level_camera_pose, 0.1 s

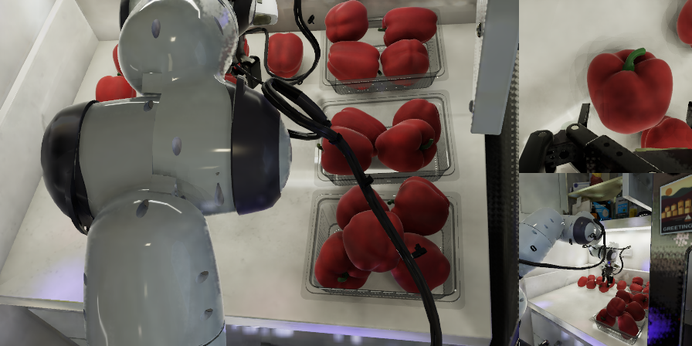R -234 791 778, -24 97 4, -76 -21 62, 87. Camera 848, -17 80 57, 98 21 0
R442698445476597504424479562087

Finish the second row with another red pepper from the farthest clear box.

R454687445488598516417481553087
